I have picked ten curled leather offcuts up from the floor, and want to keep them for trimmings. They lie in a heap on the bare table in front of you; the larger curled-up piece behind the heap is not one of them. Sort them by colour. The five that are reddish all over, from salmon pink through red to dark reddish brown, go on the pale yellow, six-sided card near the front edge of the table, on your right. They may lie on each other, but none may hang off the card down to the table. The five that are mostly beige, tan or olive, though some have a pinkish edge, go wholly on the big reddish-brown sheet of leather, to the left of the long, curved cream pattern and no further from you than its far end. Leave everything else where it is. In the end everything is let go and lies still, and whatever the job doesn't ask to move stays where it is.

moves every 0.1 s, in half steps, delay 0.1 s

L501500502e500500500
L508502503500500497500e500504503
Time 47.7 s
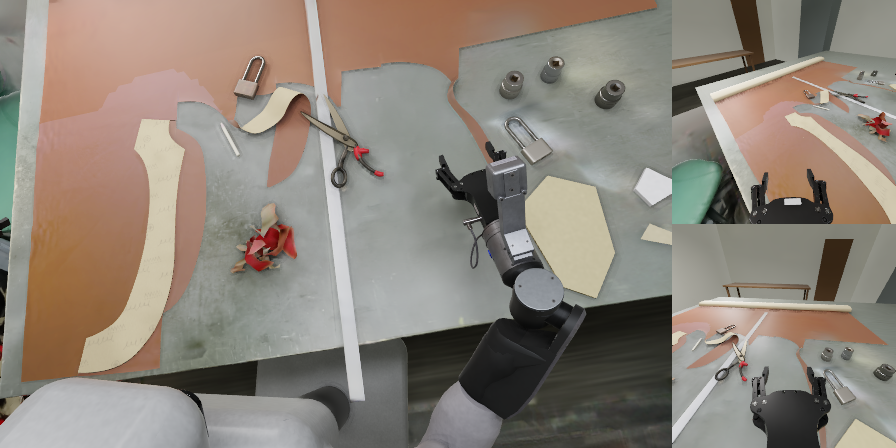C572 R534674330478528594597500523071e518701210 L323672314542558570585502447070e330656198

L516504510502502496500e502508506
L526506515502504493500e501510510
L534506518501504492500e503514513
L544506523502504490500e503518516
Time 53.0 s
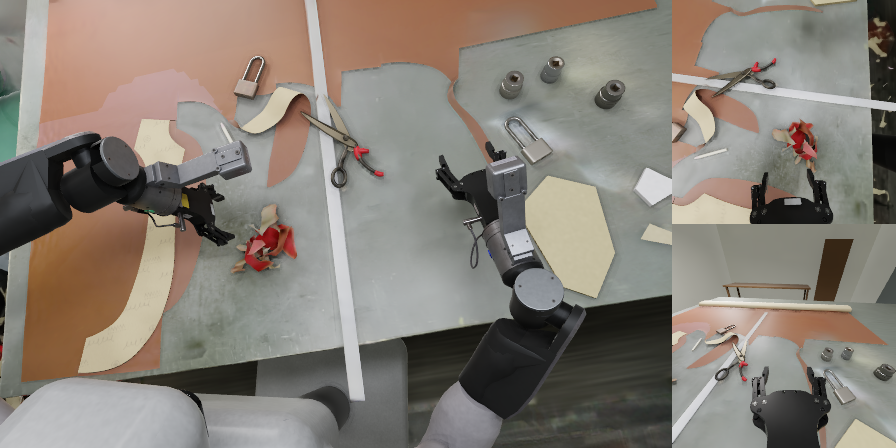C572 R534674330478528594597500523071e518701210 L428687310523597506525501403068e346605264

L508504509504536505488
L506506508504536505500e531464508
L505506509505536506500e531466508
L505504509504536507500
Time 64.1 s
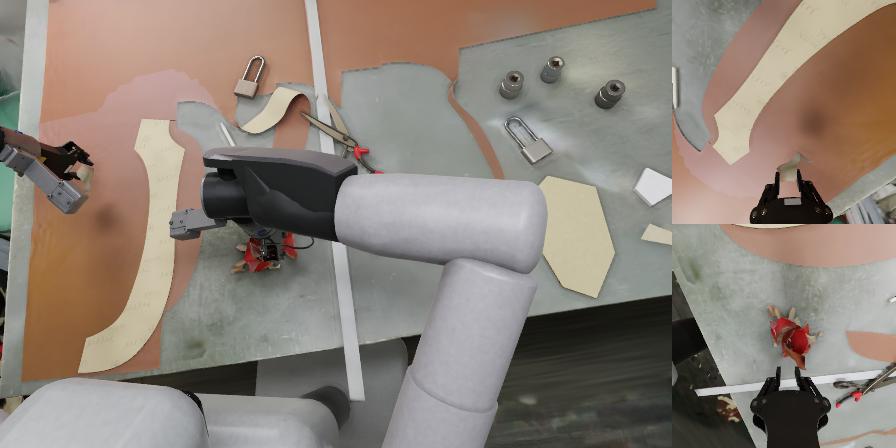C572 R452694299500600501505499600025e525604276 L344699344501598520432515429028e334616254

R480500496e472476498 L492514499
R479500494e469472498 L490516498
R486498499 L493514498
R489500499 L494512500
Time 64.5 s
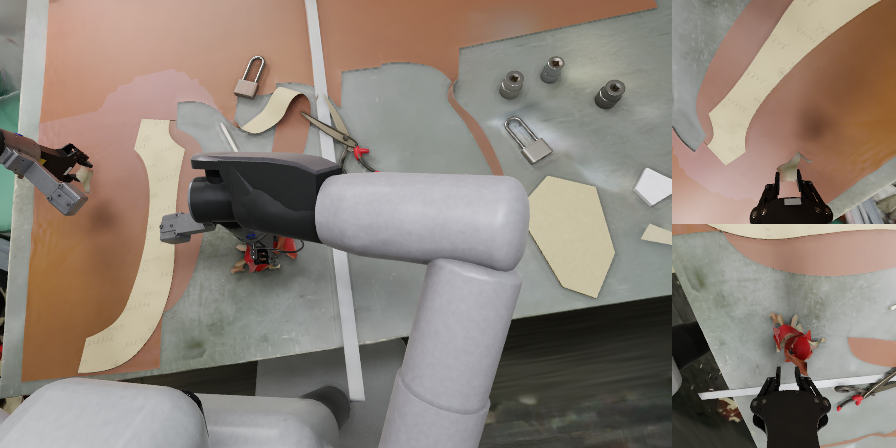C572 R449694298500600501505499600025e520601276 L342701344501598520432515429028e334616254

R487500498e476476494 L494512500e496514498
R486500496e471468491 L496512498e496516498
R490498503 L496512498
R491498502 L496508498
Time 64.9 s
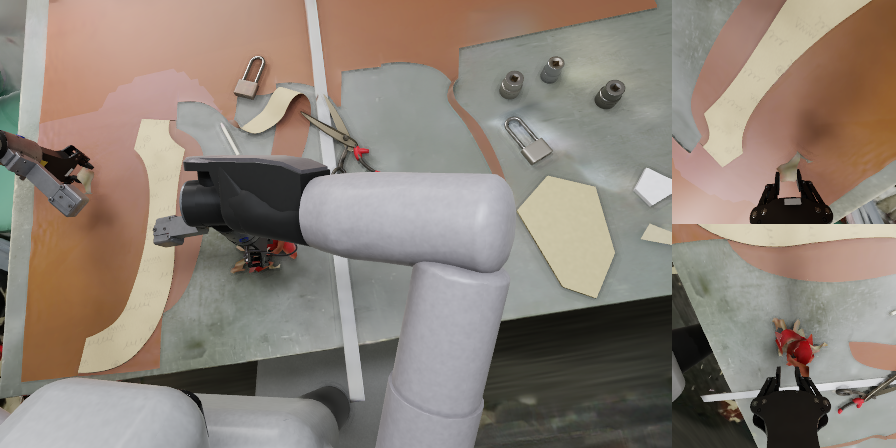C572 R446694297500600500505500600025e516597275 L341703344501598520432515429028e333618254

R496500501e484482493 L497504500
Re488482492
R504498505
hold
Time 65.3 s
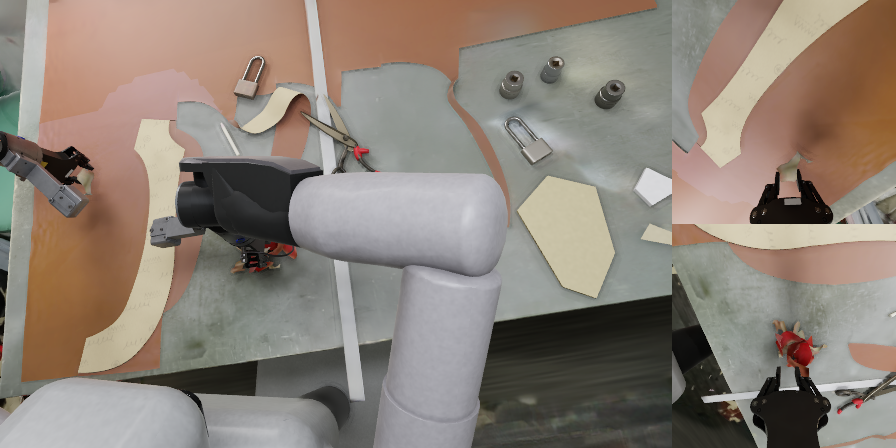C572 R445694297500600501505499600025e514595274 L341704344501598519432515428028e333619254

hold
hold
R493506504500512500500 L500494500500500500516
R485510505500526500500 L499486498500500500516
R480514504498532501500 L502480499500500500514
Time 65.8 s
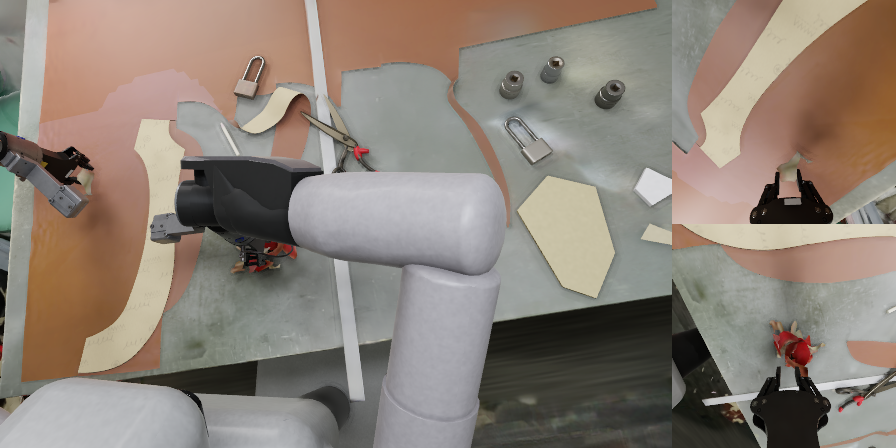C572 R445694298501600501511498599025e513595275 L341703343500598519432514428034e333619254

R479514503498532501500e458480494 L504474499
R481516506500530500500e445460484 L510470499
R490514516505530496500 L513466500
R495516512503518497500 L517466501
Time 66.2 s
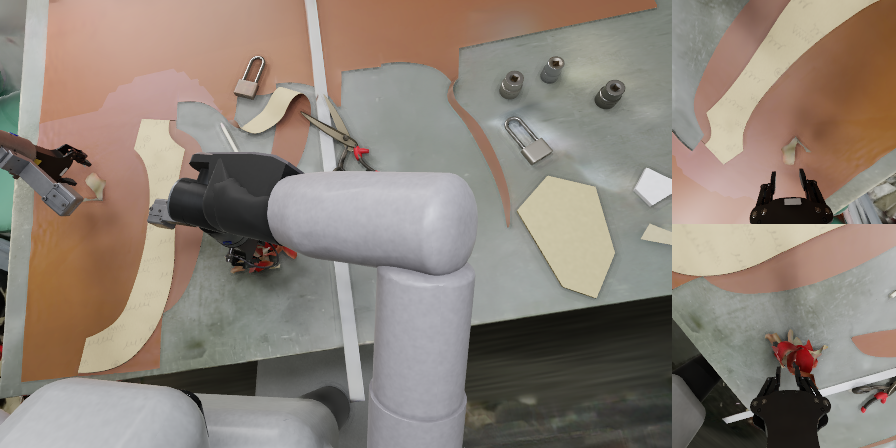C572 R440697297499600499534501594025e507594275 L341699343500598519431514428043e333617253

R497516508 L517472501
R497516503 L516478500
R498510501 L510486499
R500508500 L508488501
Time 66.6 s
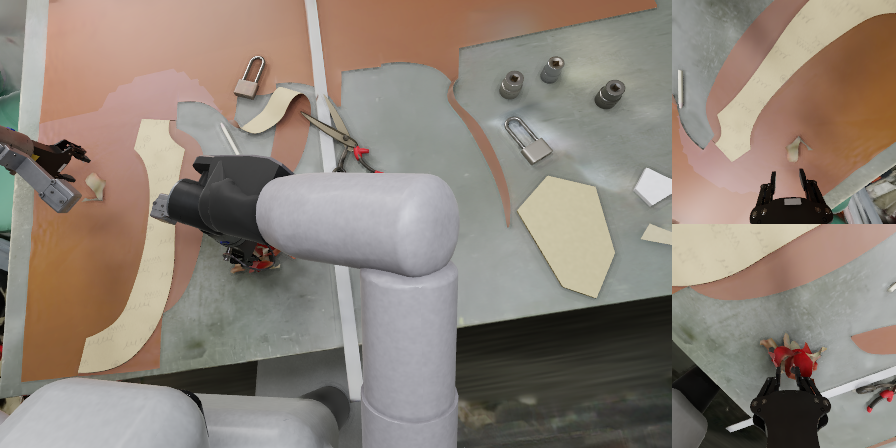C572 R440700299500600501538499592025e504593274 L344695343500598519431514429043e333616252

R500506503e490494498 L511490501
R501508502e490496498 L514488501
R501504502 L514488501e503484500
R498504501 L514486501e504484499
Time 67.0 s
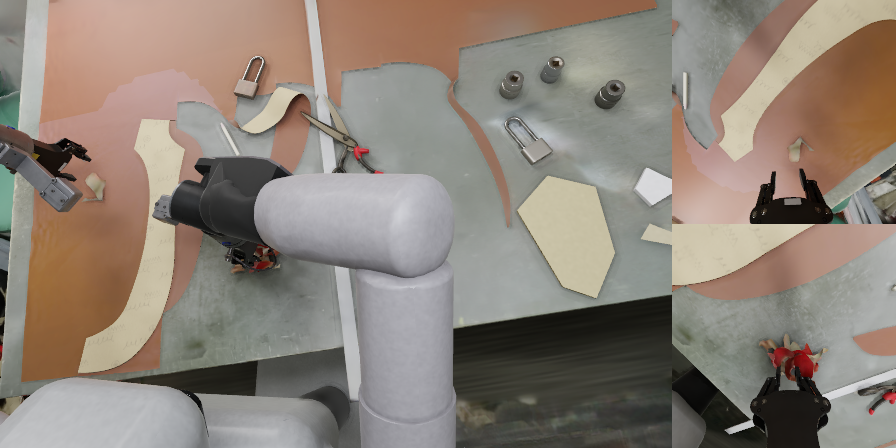C572 R440701299500600500539499592025e503593274 L346693342501598519432514428043e333616252

R498504501 L510488502
L507494502
L503498500
hold
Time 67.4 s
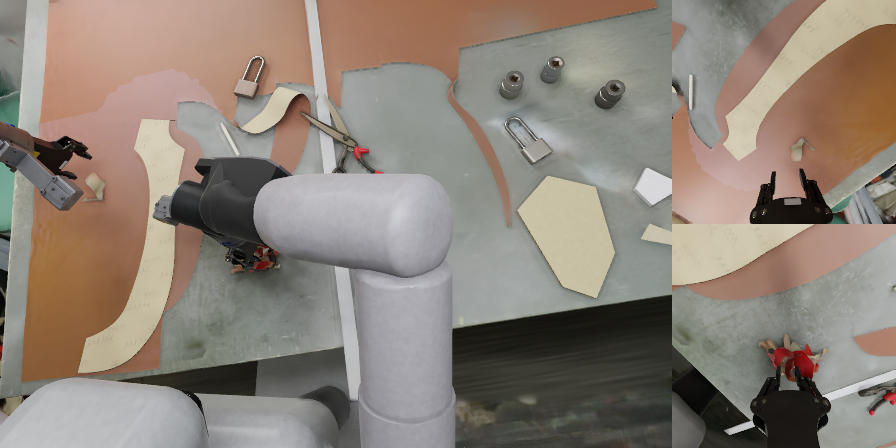C572 R440702299500600501539499592025e503593274 L347692343501598519432515428043e333614252

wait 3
R500504500500500500476
R500508500500500500476
R500506500500500500487
hold
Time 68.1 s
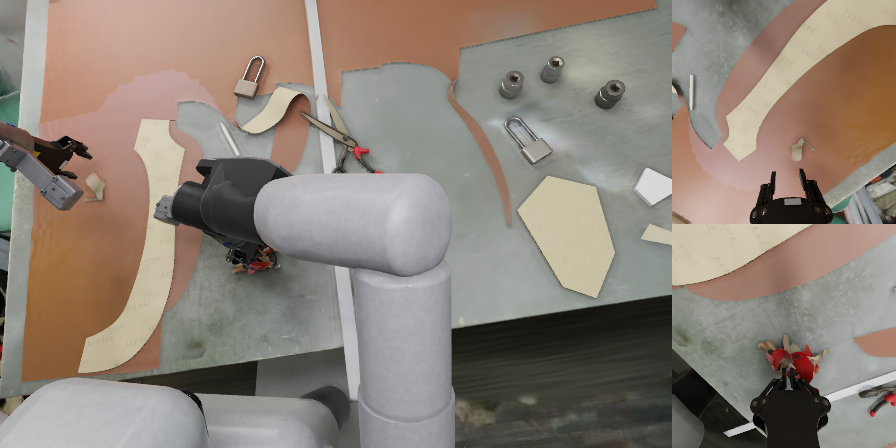C572 R440703299500600501539499592005e502593275 L347692343501598519432514428043e333614252

hold
hold
R502496499
R502488499
R502482499
